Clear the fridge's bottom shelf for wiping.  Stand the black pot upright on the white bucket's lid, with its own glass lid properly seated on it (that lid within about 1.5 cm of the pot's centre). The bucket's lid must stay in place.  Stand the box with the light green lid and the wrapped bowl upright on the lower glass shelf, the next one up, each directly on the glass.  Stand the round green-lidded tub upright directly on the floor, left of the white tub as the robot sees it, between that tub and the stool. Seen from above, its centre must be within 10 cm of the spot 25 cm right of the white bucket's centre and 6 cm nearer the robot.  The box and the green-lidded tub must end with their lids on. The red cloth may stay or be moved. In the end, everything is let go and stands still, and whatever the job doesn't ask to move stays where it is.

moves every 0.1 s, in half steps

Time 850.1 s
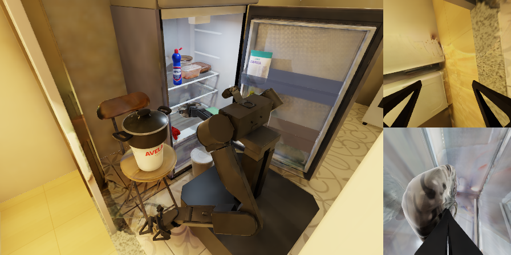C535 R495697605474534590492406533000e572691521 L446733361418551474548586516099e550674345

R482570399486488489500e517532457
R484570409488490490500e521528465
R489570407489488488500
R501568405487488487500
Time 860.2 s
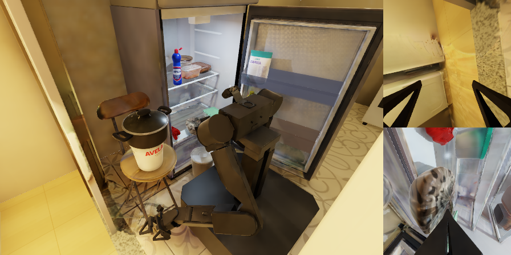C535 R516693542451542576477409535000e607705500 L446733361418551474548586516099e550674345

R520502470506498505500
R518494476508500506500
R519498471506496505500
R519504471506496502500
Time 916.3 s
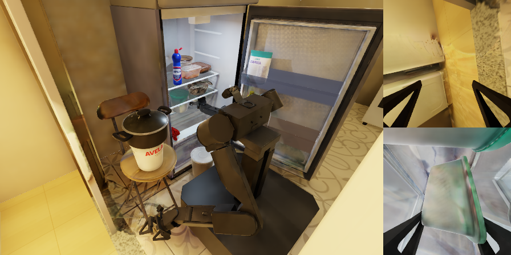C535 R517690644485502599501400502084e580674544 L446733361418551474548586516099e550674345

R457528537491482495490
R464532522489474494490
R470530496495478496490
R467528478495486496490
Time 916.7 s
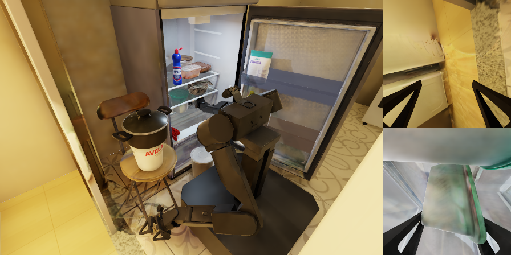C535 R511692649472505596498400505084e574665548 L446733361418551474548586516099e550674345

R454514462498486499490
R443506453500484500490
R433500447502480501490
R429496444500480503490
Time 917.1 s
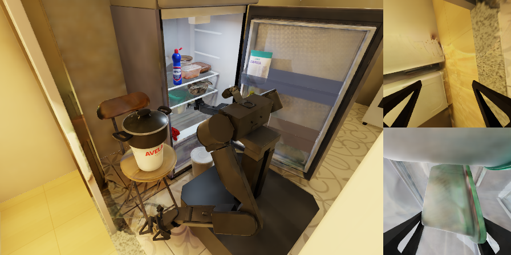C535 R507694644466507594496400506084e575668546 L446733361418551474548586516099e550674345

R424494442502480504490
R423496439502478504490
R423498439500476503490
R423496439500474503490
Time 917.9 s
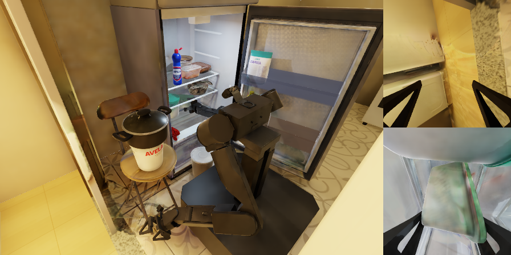C535 R492696631444508582494400506084e576673543 L446733361418551474548586516099e550674345

R409484440501462506490e466496490
R409484443501462506490
R421488455498464506490
R436496468497464503490
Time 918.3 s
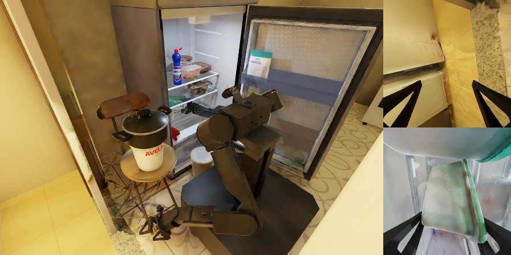C535 R478694622424506564495400503084e571671542 L446733361418551474548586516099e550674345

R446502471497466500490
R443506463497466497490
R441506449496468499490
R448508444494474498490
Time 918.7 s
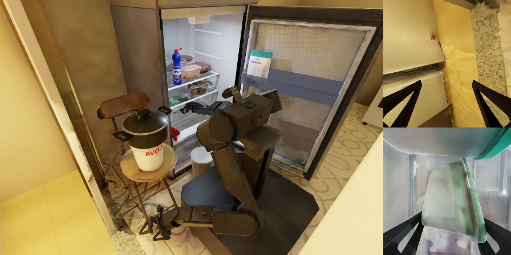C535 R470693617410506544494400502084e564661546 L446733361418551474548586516099e550674345

R464512449497480500490
R478510467499488502490
R477510468497488500490
R476502467497488500490
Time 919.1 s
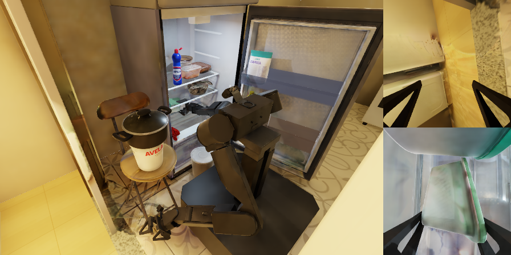C535 R469694614408506538494400502084e563661546 L446733361418551474548586516099e550674345

R471496466499488502490e492504494
R473492464500486503490
R474498465499488502490
R476498467499488502490
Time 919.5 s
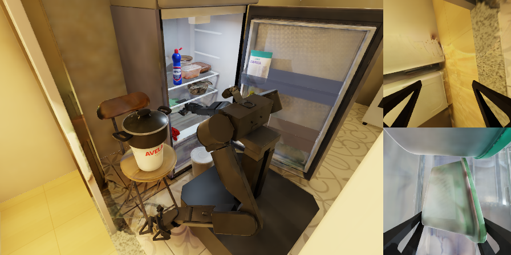C535 R467694611406507533493400503084e563661546 L446733361418551474548586516099e550674345

R476496467500488503490
R478500474500492503490
R479502478
R477504478e489502494
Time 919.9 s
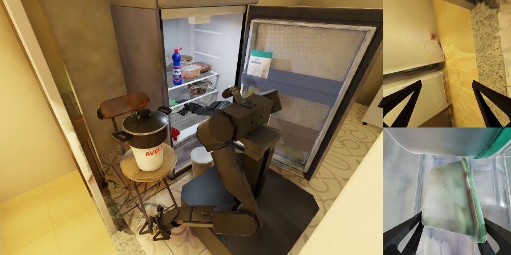C535 R466694610405507529493400500084e562660546 L446733361418551474548586516099e550674345

R479500478
R480494481492498506490
R481496479
R487502484
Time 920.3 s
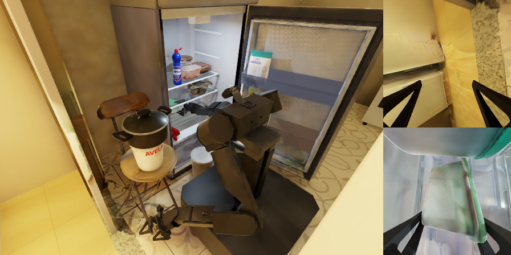C535 R465693609404506529494400502084e562661545 L446733361418551474548586516099e550674345

R490502487e496496499
R491502490
R491500492
R494494495
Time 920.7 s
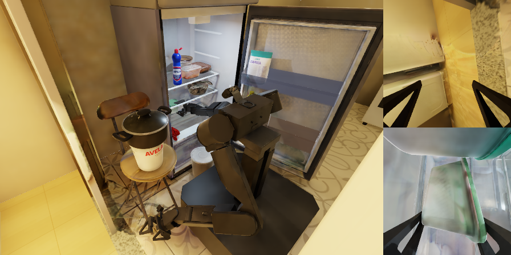C535 R464694607404506527494400502084e561661545 L446733361418551474548586516099e550674345

R497498497
R502496504
R505496507
R508500506
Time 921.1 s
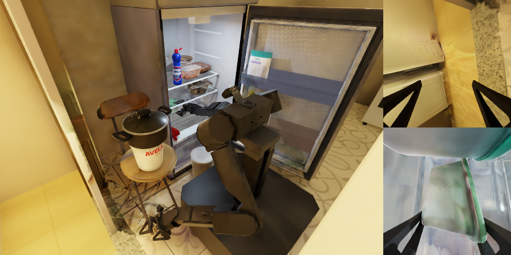C535 R463693606404506527495400503084e561661545 L446733361418551474548586516099e550674345

R508504506
R508504506
R508504506
R506506505
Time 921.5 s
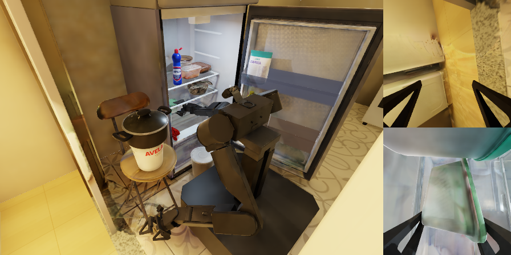C535 R463693606404505527495400502084e561661544 L446733361418551474548586516099e550674345

R505506504
R503506503
R502498504
R500492503
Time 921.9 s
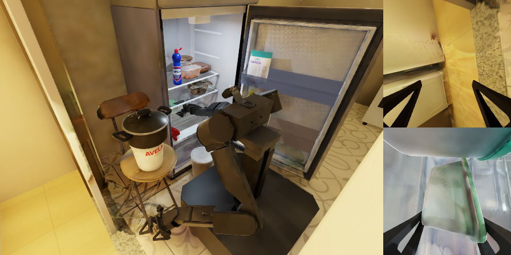C535 R463695606404507527494400504084e561661544 L446733361418551474548586516099e550674345

R499490502
R500492503e500496503
R503504503e500494503
R502508501
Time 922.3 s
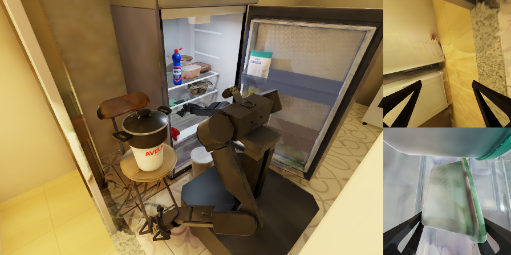C535 R463694606404506527494400502084e561661545 L446733361418551474548586516099e550674345

hold
R499494502
R497496500
R498494499
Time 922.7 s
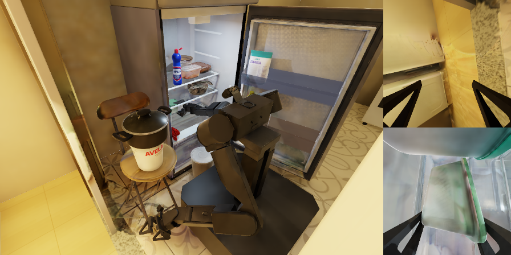C535 R464694607404506527494400502084e561661545 L446733361418551474548586516099e550674345

hold
hold
hold
R501506498
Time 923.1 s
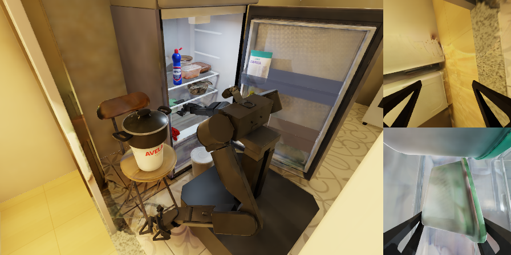C535 R463693607404506527495400502084e561661545 L446733361418551474548586516099e550674345

R501506498
R501506498
R502506501
Re500496503
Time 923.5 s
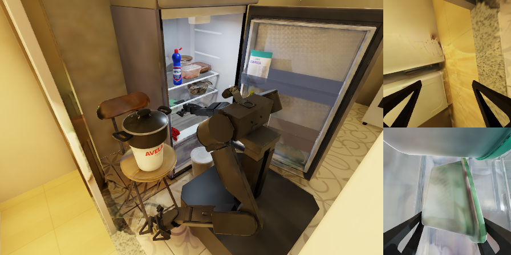C535 R464694606404506527495400502084e561662544 L446733361418551474548586516099e550674345

hold
R497492503
R497490500
R496490499
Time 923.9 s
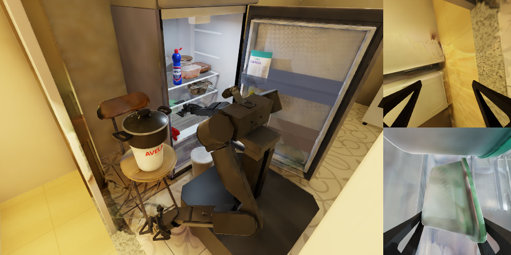C535 R464694607404507527494400503084e561661545 L446733361418551474548586516099e550674345

R498490499e500496503
R501504498
R498514490508494491490
R504508501
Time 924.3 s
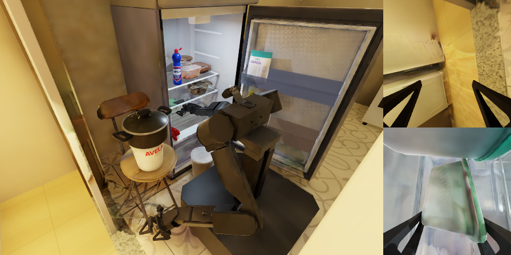C535 R463693606404506527494400502084e561661545 L446733361418551474548586516099e550674345

R503508503e503502500
hold
R502496504493504505490
R498498499
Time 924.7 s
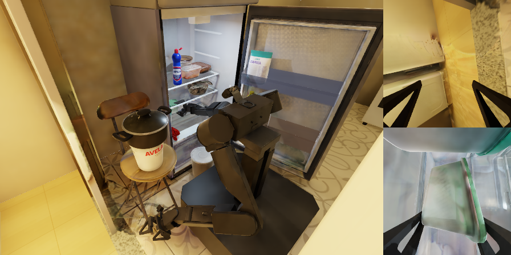C535 R464694607404507528494400504084e561661545 L446733361418551474548586516099e550674345

R497494495e500498503
Re497492503
R500510497506496492490
R506504505
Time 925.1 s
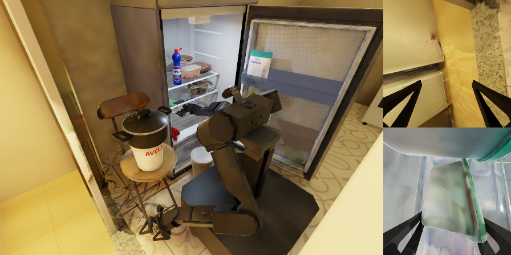C535 R463694606404506526494400501084e561661545 L446733361418551474548586516099e550674345

R503502505e503502500
R500496503
R499490504494504508490
hold
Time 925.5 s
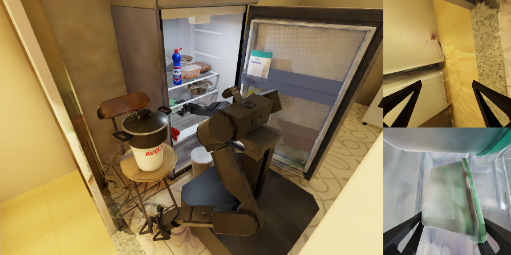C535 R464694607404506528495400503084e561661545 L446733361418551474548586516099e550674345

R498502496
hold
hold
hold
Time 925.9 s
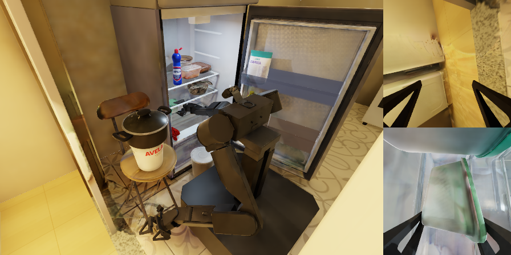C535 R464694607404506527494400502084e561661545 L446733361418551474548586516099e550674345

hold
hold
hold
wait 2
R509500495
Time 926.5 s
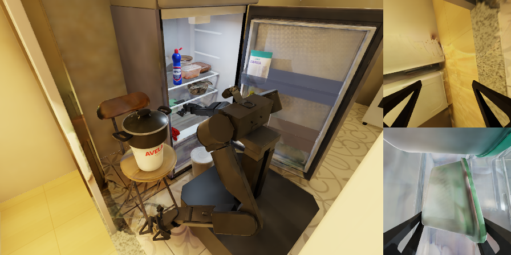C535 R463694606404507527494400504084e562663544 L446733361418551474548586516099e550674345

R517500488
R526490485507500504490
R533494491
R523488488
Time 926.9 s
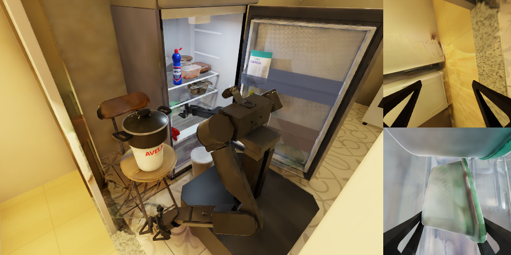C535 R469697604404508528493400504084e571673541 L446733361418551474548586516099e550674345

R512476489505496504490
R509478489
R505486494
R506492492
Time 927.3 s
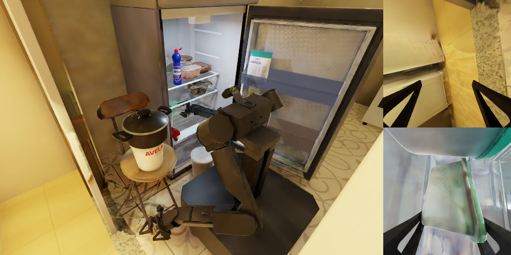C535 R471695603404507528493400502084e575675540 L446733361418551474548586516099e550674345

R508496491
R513494487
R510496488
R505496491
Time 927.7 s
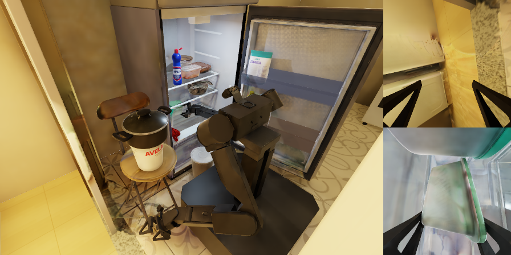C535 R473695602404507528493400502084e578678539 L446733361418551474548586516099e550674345

R498494496
R500496497
R498494499
R500496497
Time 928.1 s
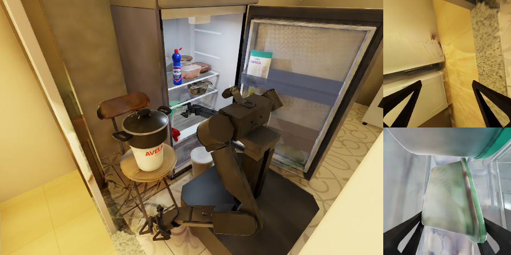C535 R473694602404507528494400502084e578678539 L446733361418551474548586516099e550674345

R498498496
R498498496
hold
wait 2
R511500512499508502490
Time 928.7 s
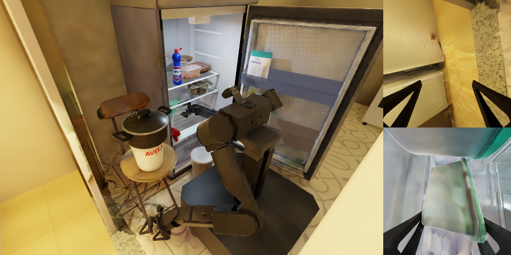C535 R473694602404506528494400502084e578678539 L446733361418551474548586516099e550674345

R522500524500514503490
R531502531500518503490
R536504538499520502490
R557504534502530501490
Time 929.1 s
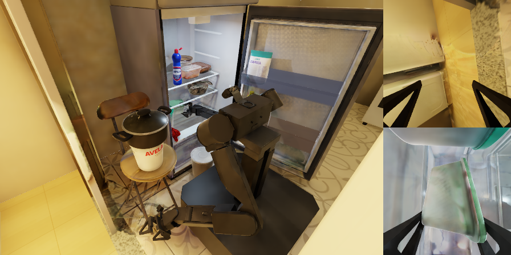C535 R477694605408504539496400502084e581681537 L446733361418551474548586516099e550674345

R575504531502540501490
R586500512503538503490
R585504501503536503490
R552494499503520503490
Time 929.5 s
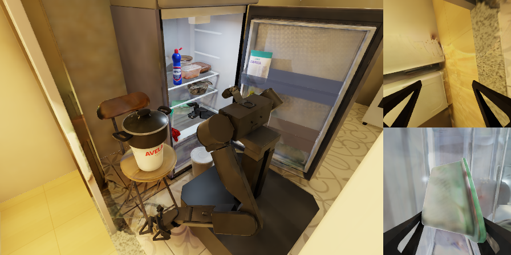C535 R491697606420504560497400504084e590690529 L446733361418551474548586516099e550674345

R549484494505516504490
R560474490507520504490
R556484489506516502490
R556504476501510498490
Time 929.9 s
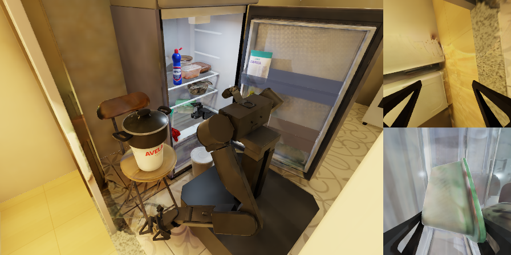C535 R499694602425501566500400502084e597695523 L446733361418551474548586516099e550674345

R561508470500512497490
R554486475504510501490
R550486471504506501490
R551486464504504501490
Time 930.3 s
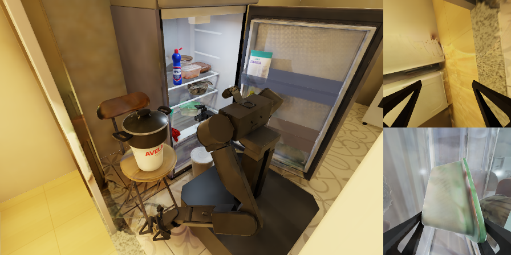C535 R507694594428501569500400502084e605699515 L446733361418551474548586516099e550674345

R554490459
R553496455504500498490
R549498450501496498490
R548490446503496500490
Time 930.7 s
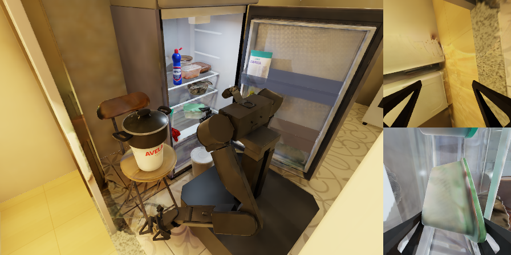C535 R516694583426501567500400501084e615701507 L446733361418551474548586516099e550674345

R546482445504496501490e552508453
R546484442504494501490e552504453
R547484443503494500490
R534490468
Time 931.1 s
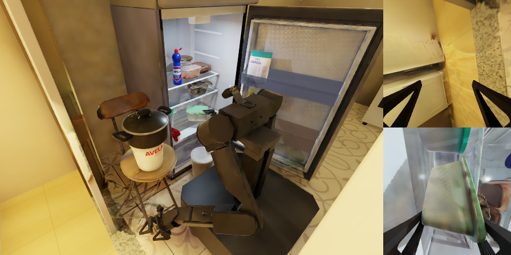C535 R522692570422500562500400501084e624702499 L446733361418551474548586516099e550674345

R531480472503498500490
R533472463503496500490
R542466446504494501490
R543452442503492500490
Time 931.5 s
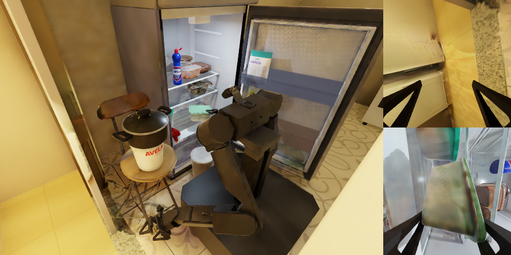C535 R528687561419499558501400501084e631701495 L446733361418551474548586516099e550674345

R539432444503492500490
R524396465507494504490
R511380483508498506490
R497386503509504505490
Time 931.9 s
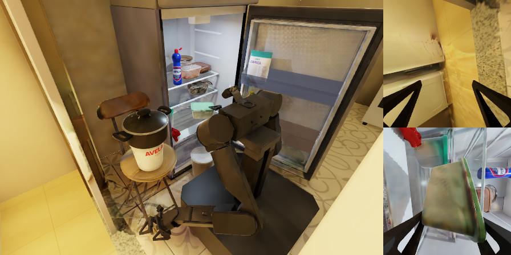C535 R530672553416500554501400502084e635699496 L446733361418551474548586516099e550674345

R487388513509508505490
R473402517507514504490e415514549
R465410520508520506490
R448430516504528508490
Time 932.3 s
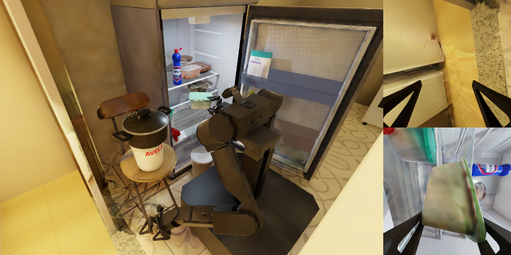C535 R526655557423497564501400498084e620701505 L446733361418551474548586516099e550674345

R436450514502530504490
R448474506499516502490
R443490512499520502490
R439504527498536496490
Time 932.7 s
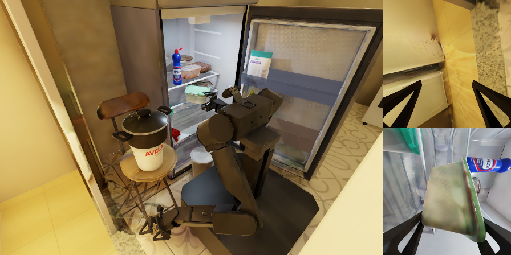C535 R518648559438494578503400494084e601702507 L446733361418551474548586516099e550674345

R439508514494520498490
R428508508494516498490
R441512527498534496490
R441514521495524496490
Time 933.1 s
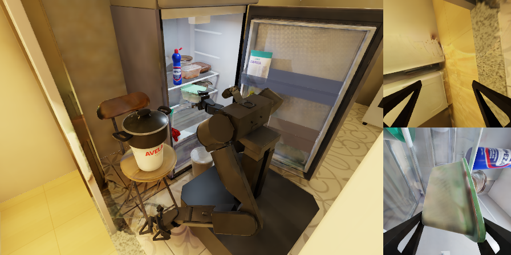C535 R511648563453494588503400495084e586702506 L446733361418551474548586516099e550674345

R429522511495516496490
R447524523498526496490e448482509
R450526523495520493490e458480520
R446526515496510492490
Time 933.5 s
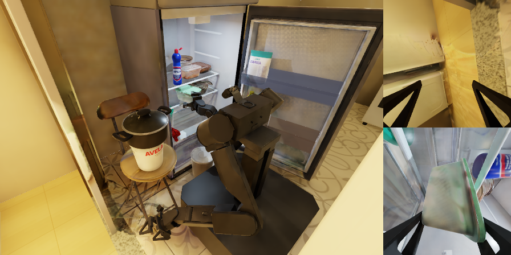C535 R500651566465496594502400497084e575699507 L446733361418551474548586516099e550674345

R466524516498514496490
R464526515497512495490
R473520511498508496490e488486524
R480514512500506497490e500486534
